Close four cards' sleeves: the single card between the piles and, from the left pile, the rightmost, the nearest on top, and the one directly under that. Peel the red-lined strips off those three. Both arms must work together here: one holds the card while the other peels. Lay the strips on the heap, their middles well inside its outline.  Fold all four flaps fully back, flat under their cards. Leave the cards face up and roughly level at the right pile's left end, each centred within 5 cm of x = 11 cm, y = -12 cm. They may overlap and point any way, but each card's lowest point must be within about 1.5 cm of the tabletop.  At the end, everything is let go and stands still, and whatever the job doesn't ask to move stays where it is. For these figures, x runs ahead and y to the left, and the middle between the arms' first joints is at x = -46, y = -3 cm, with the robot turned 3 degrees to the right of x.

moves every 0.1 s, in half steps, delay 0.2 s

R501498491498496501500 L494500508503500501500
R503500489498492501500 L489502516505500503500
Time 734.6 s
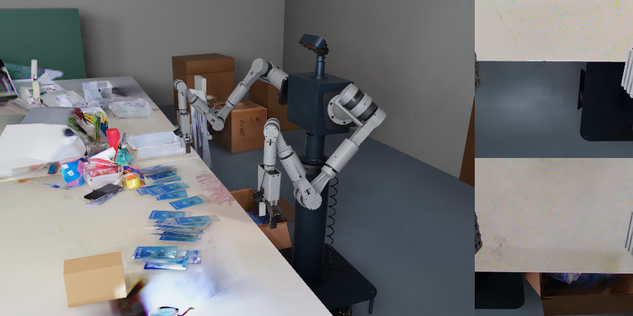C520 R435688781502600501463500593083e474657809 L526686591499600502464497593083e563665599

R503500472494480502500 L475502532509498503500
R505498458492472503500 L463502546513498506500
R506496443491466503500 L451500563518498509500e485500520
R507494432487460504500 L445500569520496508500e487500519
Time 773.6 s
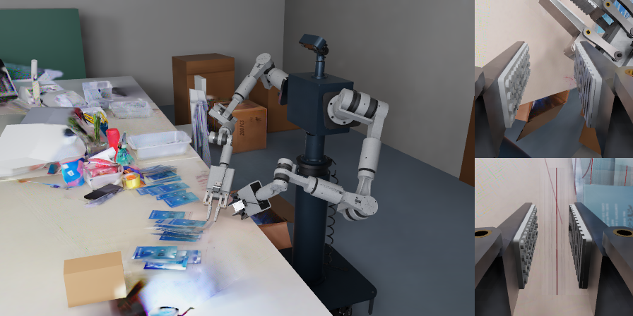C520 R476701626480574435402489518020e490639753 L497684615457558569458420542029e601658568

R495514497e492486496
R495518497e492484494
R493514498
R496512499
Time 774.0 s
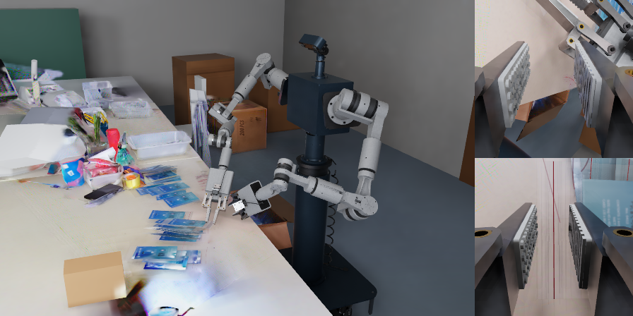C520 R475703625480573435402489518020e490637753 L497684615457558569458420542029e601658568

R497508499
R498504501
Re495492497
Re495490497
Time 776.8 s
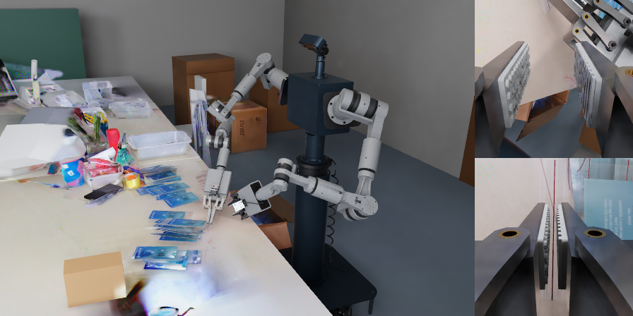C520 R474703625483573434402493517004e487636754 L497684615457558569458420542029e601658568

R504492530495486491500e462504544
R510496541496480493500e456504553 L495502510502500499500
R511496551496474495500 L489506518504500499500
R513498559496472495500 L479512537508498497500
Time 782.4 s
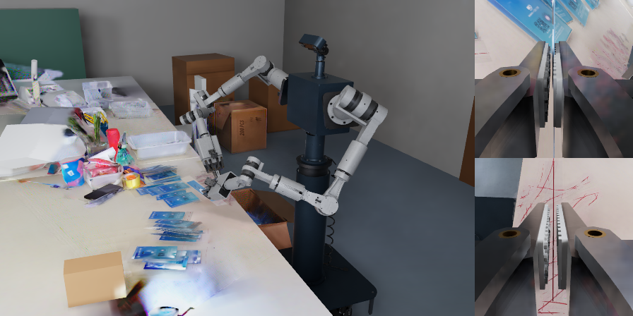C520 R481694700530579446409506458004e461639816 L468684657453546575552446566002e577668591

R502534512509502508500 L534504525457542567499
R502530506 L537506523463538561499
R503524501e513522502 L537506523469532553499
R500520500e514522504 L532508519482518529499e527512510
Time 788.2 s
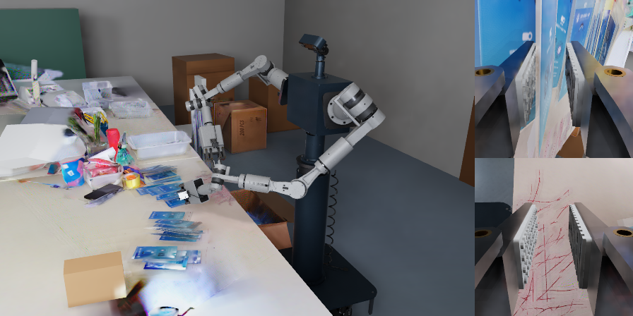C520 R479681700520579442406500467020e458633818 L439702684450544575466411530018e553663614

L503504495484500491500
L502504493480500490500e476474479
L505508490478500486500e470468479
L508506485479502488500
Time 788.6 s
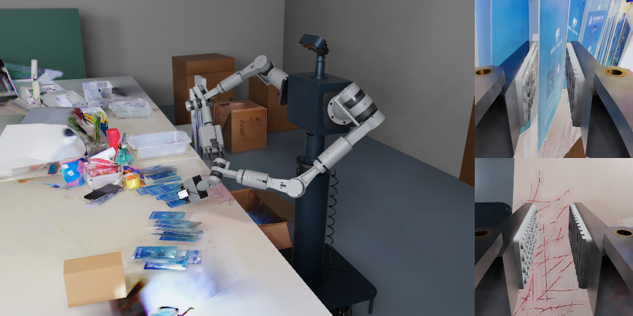C520 R479681700520579442406500467020e458633818 L440703683454555569459417539018e550660612

Re496490508 L509502482484500491500
Re496490506 L515500474489500493500
L517500469492500496500
L518486466
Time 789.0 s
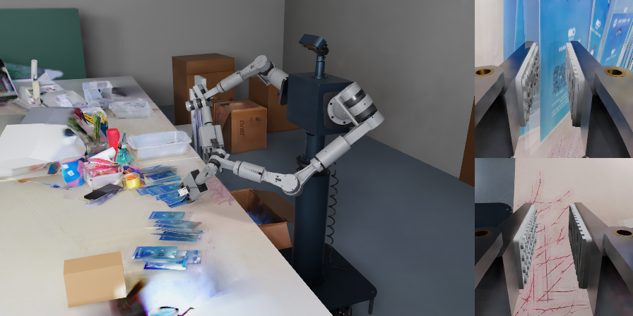C520 R479681700520579442406500467020e458632819 L442704680458566563454425548018e547656609

L520474466
L520466464
L520462464
R493502492500504500500 L527468461
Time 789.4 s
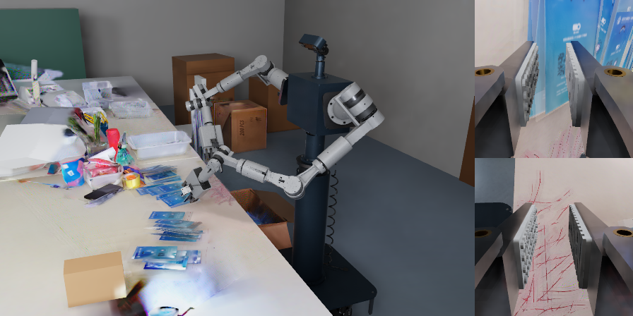C520 R479681700520579442406500467020e458632818 L447699673459568561454427550018e550656602

R487506481500508500500 L531476460
R478510461502512499500 L541482452502500499500
R472514448502514499500 L545482451
R466516436503516501500 L552486449503498501500
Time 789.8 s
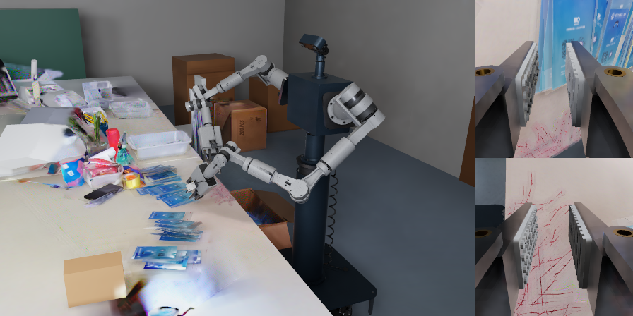C520 R476683696517580442404500472020e458633814 L454692665459567562454426550018e556657594

R462520430504518501500 L555484450505500503500
R464518430504518499500 L559488449504500501500
R464518430504518499500 L558486447504498501500
R469518439504516501500 L557488451504498501500
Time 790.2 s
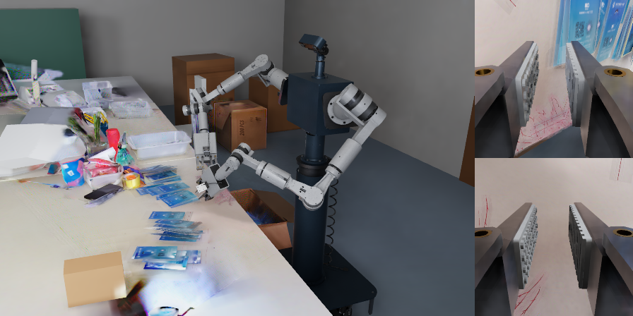C520 R468687684510581442401501484020e459634803 L464689656459565564456424548018e565659586

R472516442503512501500 L557490451504500501500
R470518442502512499500 L551494458504500501500
R470520441502514499500e525504435 L546494461504498501500e554510484
R471520446503512501500e526502439 L542496469e546510491
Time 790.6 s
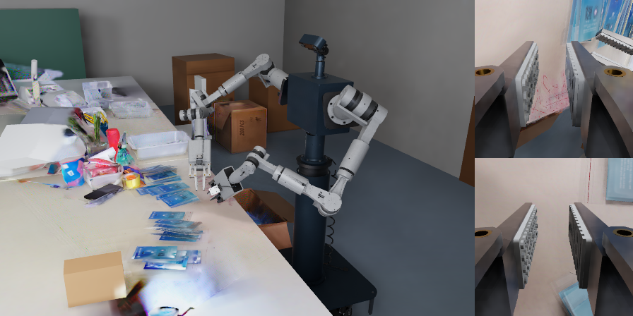C520 R460692669502583444400501497020e463634788 L477685646458561567457421544018e579660578

R476516447502510499500 L535494473503500501500
R483510463502506499500 L523498482503500501513
R489506474502504499500 L516502484502500499513
R494504487 L506500494500500500510
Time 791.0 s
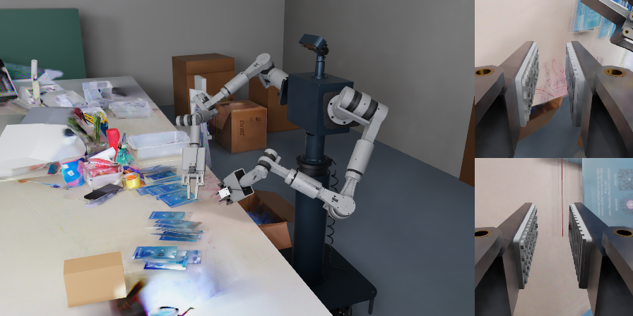C520 R454695659498584445400500505020e467633777 L485684640457558569458420542020e587662576

R499500496 L501500496
hold
hold
hold
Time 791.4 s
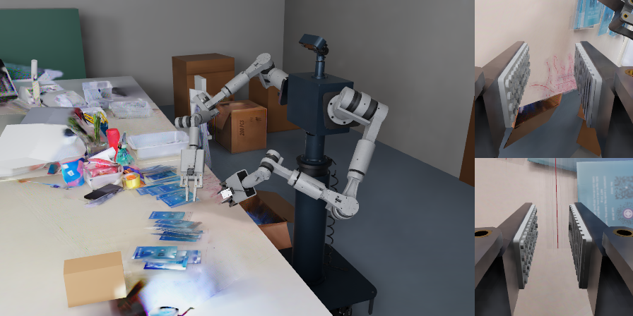C520 R453696657497584446400501506020e468632774 L486684640457558569458419542029e589662575

R500504494
R498510488499500503500
R497518480
R498524475499498503500
R500526475499496503500
R499526473499498503500
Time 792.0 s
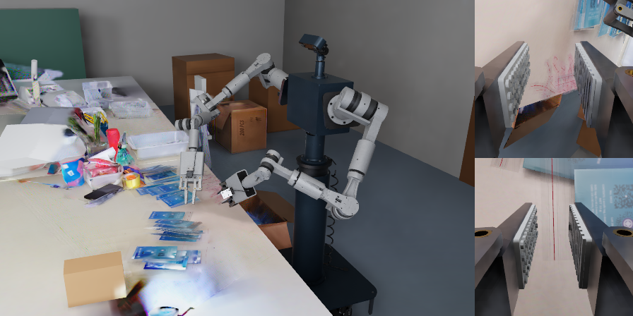C520 R452698654496583445400499506020e470633771 L486684640457558569458419542029e589662575

R499520477
R501512485499498503500
R500506494
hold
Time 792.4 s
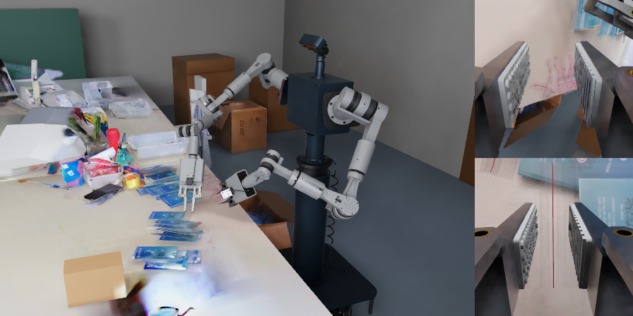C520 R452703649495583444400497504020e473633767 L486684640457558569458419542029e589662575

hold
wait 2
R500504500
R499508498
R499514498
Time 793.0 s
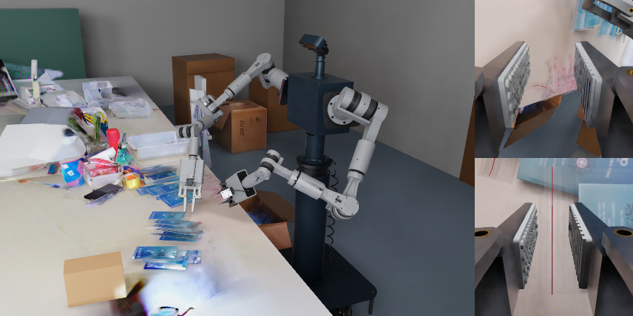C520 R452703648495583444400496503020e473633766 L486684640457558569458419542029e589662575

R499518498
R500516500
R500512500
R500506500499500498495
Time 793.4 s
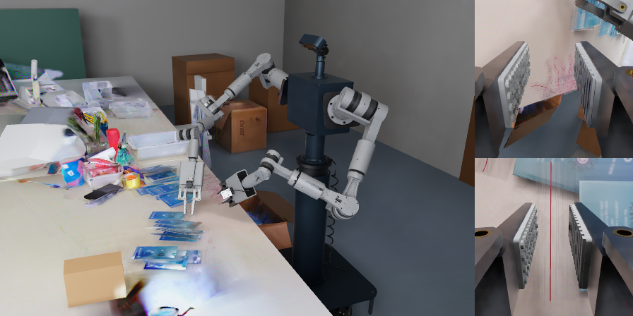C520 R452706648495583444400496503020e474634765 L486684640457558569458419542029e589662575

R500502500499500498495
R500502500500500500495
R500500500500500500495
R500500500500500500495
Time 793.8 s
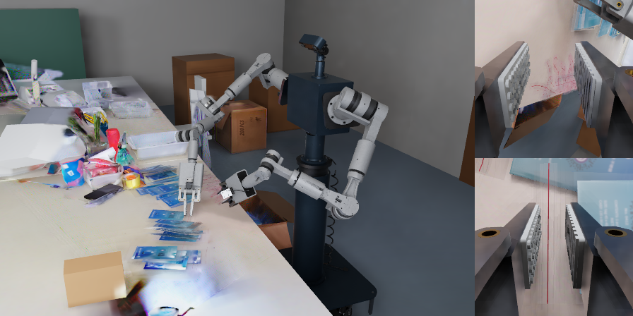C520 R451707648495582443400497504015e475634765 L486684640457558569458419542029e589662575

R500500500500500500495
R500500500500500500495
R500500500500500500495
R500500500500500500495
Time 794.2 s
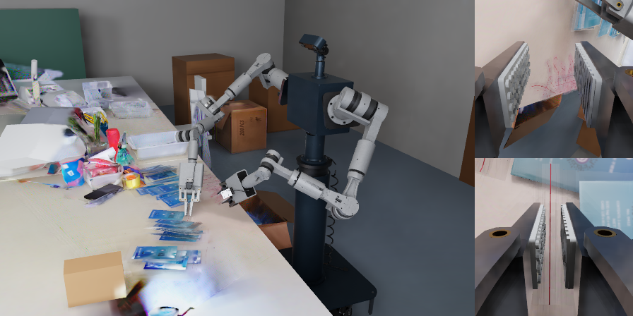C520 R451707647495582443400497504008e475634765 L486684640457558569458419542029e589662575

hold
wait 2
R500500500502500499508
hold
hold
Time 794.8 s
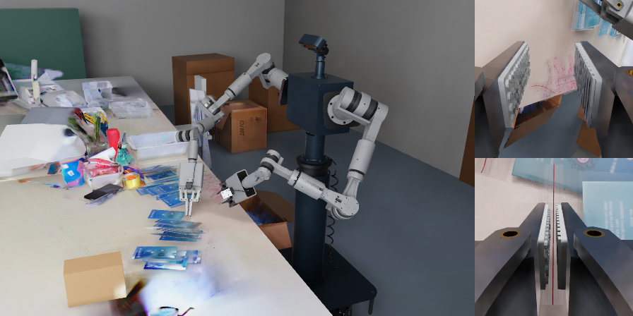C520 R451707647496582443400497504004e475634765 L486684640457558569458419542029e589662575

hold
hold
R503494501496502501500
R503488503492502501500
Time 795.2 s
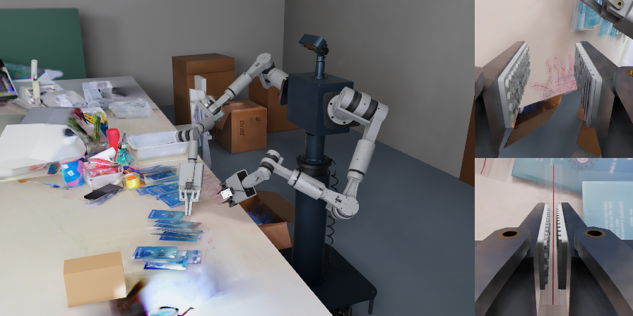C520 R451707647495582443400497504004e475634765 L486684640457558569458419542029e589662575

R506486506491500499500
R507484508489500497500
R515488512491494497500
R522492516494488496500
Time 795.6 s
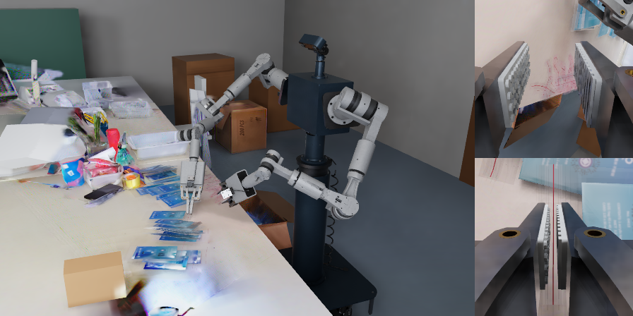C520 R453704648496578438400498504004e473638771 L486684640457558569458419542029e589662575

R532494521496484493500 L499504503502500499500
R540494525496480493500 L496506506504498499500
R543494528493476492500 L491510510506496498500
R546494531491474492500 L489516510510496499500
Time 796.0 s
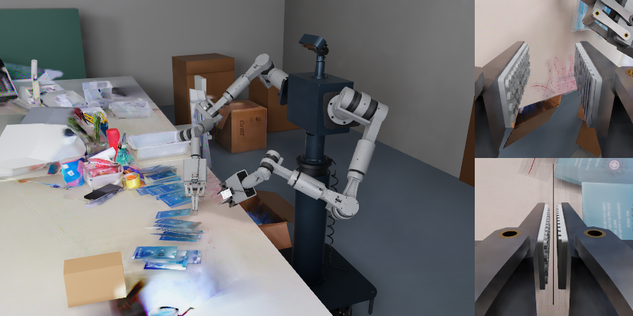C520 R461702652507575435400502491004e472641778 L486684640457558569457419541029e589662576

R547494533490476491500 L487520513514496497500
R548492530490476491500 L485522513514494497500
R553486533487472487500 L484522516514494497500
R561482538484470482500 L484524516514494497500
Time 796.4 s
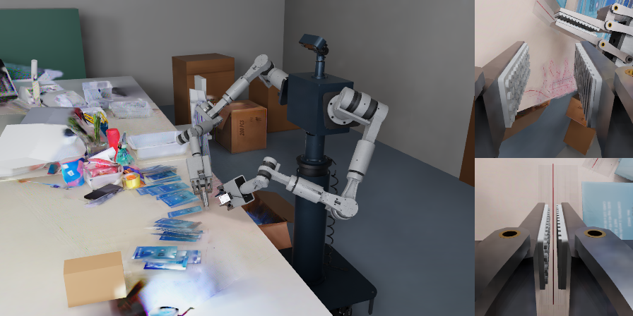C520 R470700658523570433404506474004e472645784 L483688642456553572455417533029e589664579

R561480538483470480500e520530515 L485520513512496498500
R561480538480470479500e522528503 L487518513512496498500
R547480526484478482500 L491512510508496499500
R532490519492484488500 L494508506506498498500
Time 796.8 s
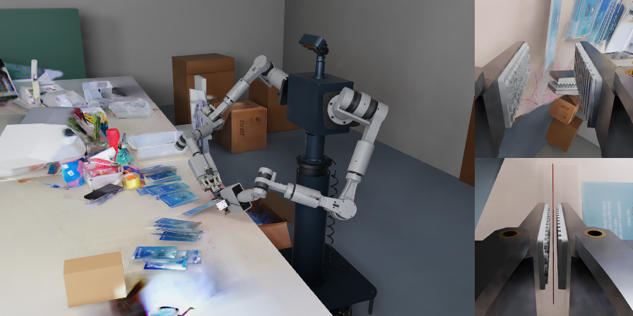C520 R485695667550555433416513448004e474650788 L479693645453546576452415522029e590668584

R513496508496492495500 L497504503
hold
hold
hold
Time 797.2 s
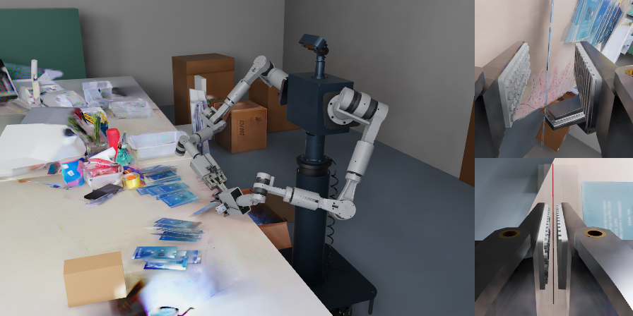C520 R489695670558550435421516441004e476652788 L479694646453545576451415519029e590669586

hold
L497506505497502503500
L494510513494504506500
L490512520494504506500
L489516523496504506500
L489518525
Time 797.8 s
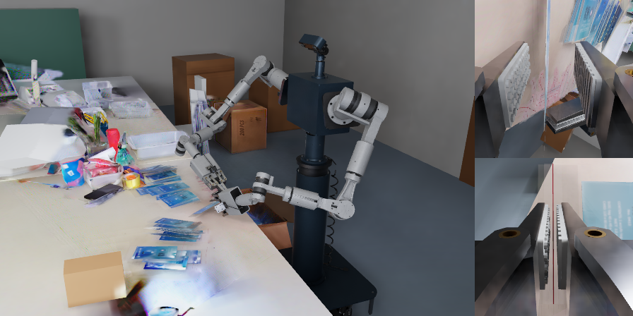C520 R489695670558550435421516441004e476652788 L477695648453545576455414523029e588669587

L487516525
L488512521
L491508516
L494504508500500500471
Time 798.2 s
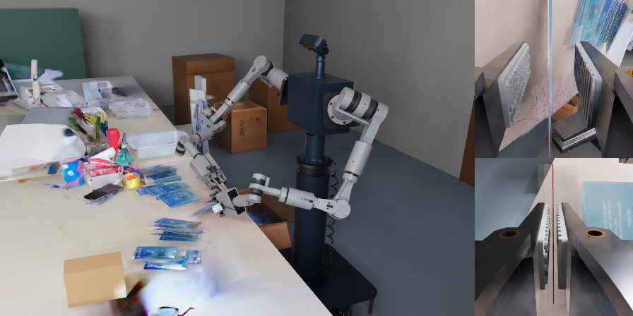C520 R489695670558550435421516441004e476652788 L475698652453545576456413524029e586670590

L499502503500500500471
L500500500500500500482
hold
hold
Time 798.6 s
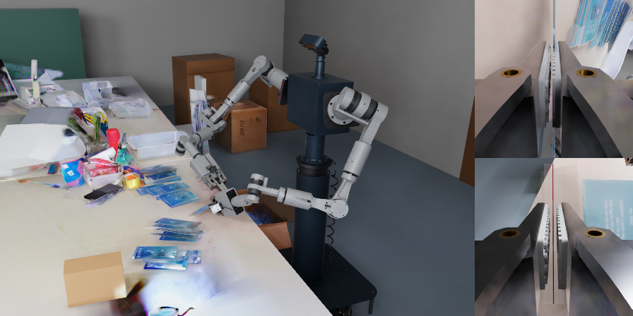C520 R489694670558550435421516441004e476652788 L474699654453545576457413525002e585671591

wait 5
R498494501
R496488501
R492482503
R489478504
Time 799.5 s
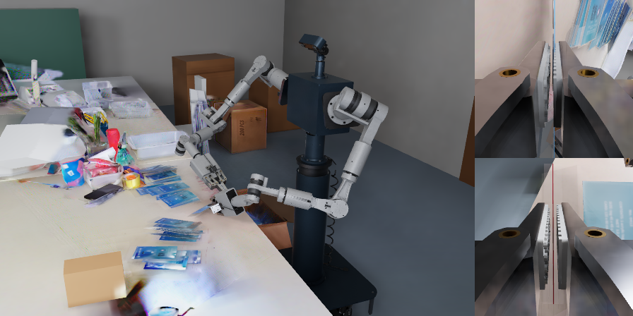C520 R489694670558549435421516441004e476652788 L474699654453545576456413525003e585671591

R487478506
R488480508
R489488523503502503500
R489492535504504505500
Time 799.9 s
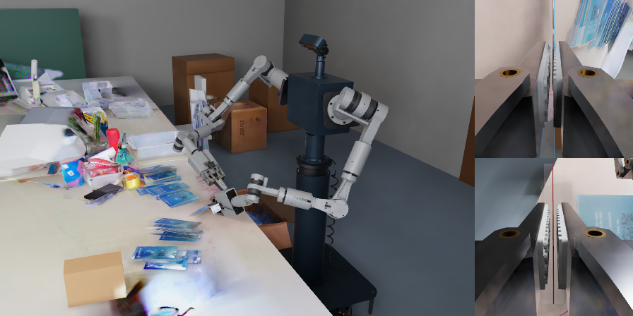C520 R487689671558549435421516441004e474650789 L474699654453545576456413525003e585671591

R484496554508506510500 L496490501493506511499
R484498566511506513500 L492480503487512523499
R481500576513506515500 L487466504476524542499
R480502578513508515500 L483454506466534556499
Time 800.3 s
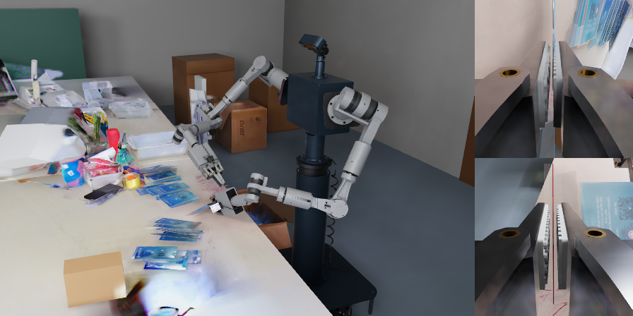C520 R484686679553555435418514444004e471650798 L473698654453545576462412529003e585670591

R480508585514510516500e498502575 L479446507459540566499
R481518589514510516500e501504573 L478448510456542570499
R479528596516510518500 L482460510457540567499e470490499
R478538604519510519500 L487472511460538562499e479494505
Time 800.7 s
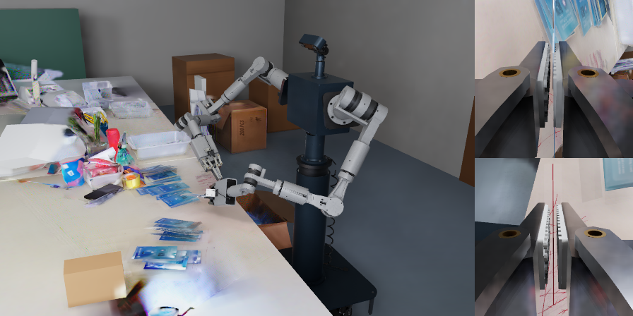C520 R481688696542567439413510451004e468649814 L469688656453545576513418556003e580667588

R480544597517510520500 L498486513463536559499
R482546592516510518500 L510496516463536559499
R489542567513508513500e518504549 L524502521460538564499
R492538547509504508500e520510533 L534504525458542569499
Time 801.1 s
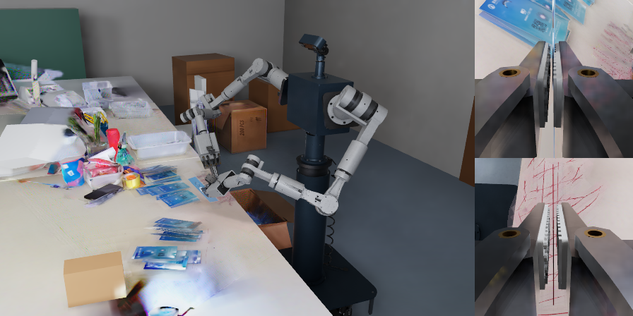C520 R476696717527579445409503459004e469647831 L468683658453546576563457565003e577666588

R497532522 L537506523463536559499
R500526506 L537506523467532551499e532514506
R501520502 L532508519481520532499e527514510
R500514500 L523508513494508513499
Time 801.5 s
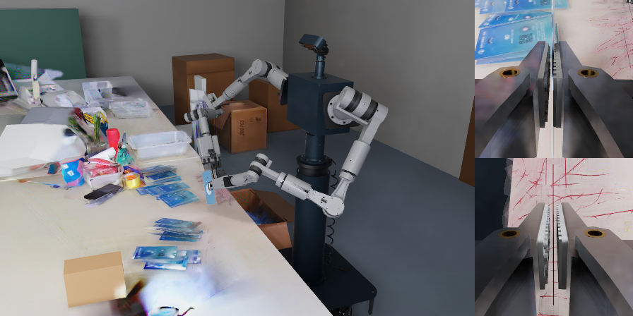C520 R474704725521583449407500462004e472648838 L475683664453546575588519544003e582667587

R500508500500502500518 L520514510
R502502499500500500518 L516516509
R500500500500500500514 L516516511501500497499
L519516513
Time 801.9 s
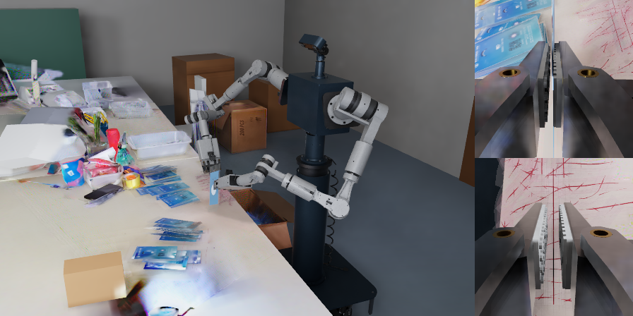C520 R474706725521583449407500463013e473649838 L479685666453545576588525540003e586669588

R499490503 L513512508503496495499
R499480504 L508506504506494492499
R497466505 L501504502514486478499
R496454506 L496504499520480466499
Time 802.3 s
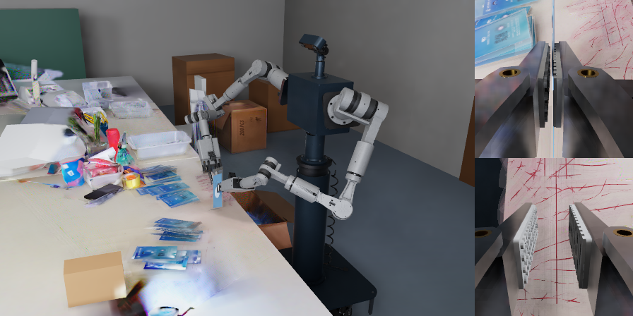C520 R474704726521583449407501463020e472648838 L482688668452545575588521543003e589671590

R496458501 L487504492528472453499
R497462497 L477508482537464439499
R502464480498500501500 L472516478543460433499
R505464465496502499500 L470518472545456428499e477508531
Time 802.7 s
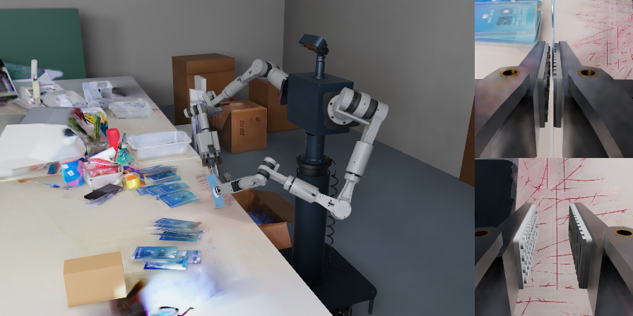C520 R474697726521583449407501463020e469645838 L479688666452545575580487559002e588672593

R508466449496504499500 L480528471545456426499e485510530
R511466439496502499500 L484536472547456425499
R513466432493502498500 L491540473541460434499
R513468430493504498500 L496540476535464442499
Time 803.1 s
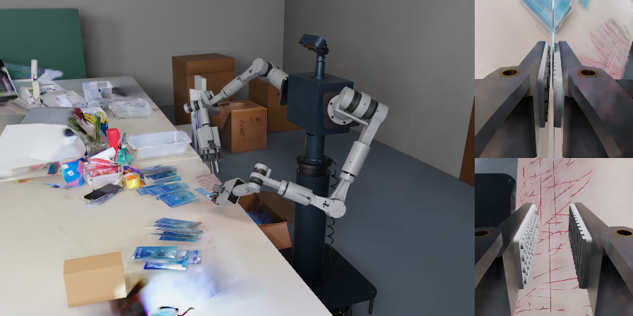C520 R476688716521581446407500464020e466644830 L474695659453545576525425561003e585673598

R514474436495502497500 L504536486526474458499
R513478443496502499500 L506528494518484473499
R508484460 L508520497511490482499
R508488472497500499500 L508516497507494489499
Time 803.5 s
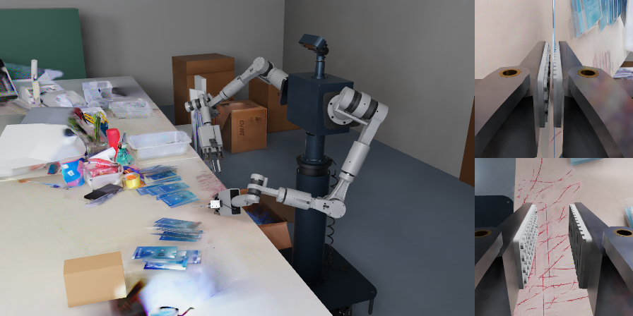C520 R478683705520579443406500467020e465645820 L474701656453545576489412545002e585674600

R502494487 L504508501503498495499
L503504501
hold
hold
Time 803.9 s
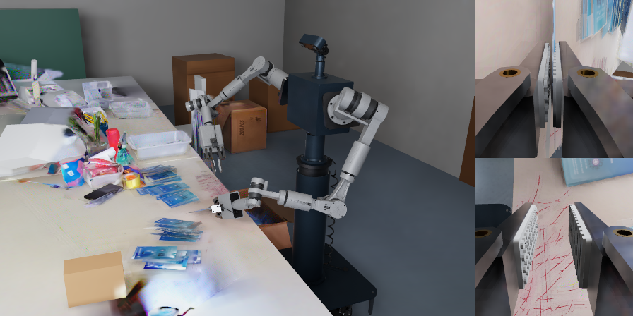C520 R479681700520579442406500467020e465645815 L475703656452545576479411540002e586675601

hold
L494486506500500500499
L487468511502498499499
L475460519505496496499
L466458524506494494499
L456474532504494494499
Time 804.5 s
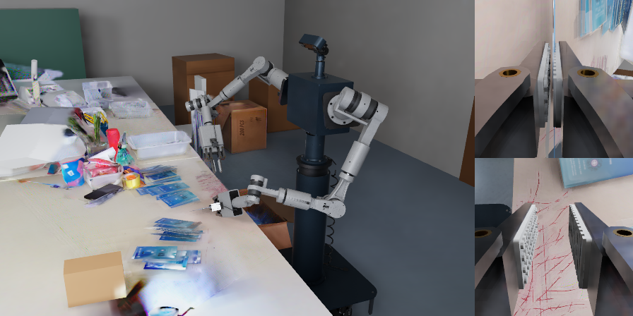C520 R479681700520579441406500467020e465645815 L474701657453546576478411540002e584675601

L449492536504494494499
L439496544506494494499
L429494551506494494499e437480519
L422492556506494494499e430474519
